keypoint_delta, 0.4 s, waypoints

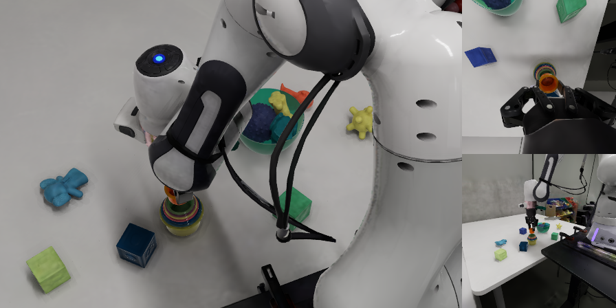R -99 1003 625, 1 100 0, 36 0 -93, 50. Camera 1135, 0 82 57, 100 0 0

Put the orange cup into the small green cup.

R500514500513499462484499537
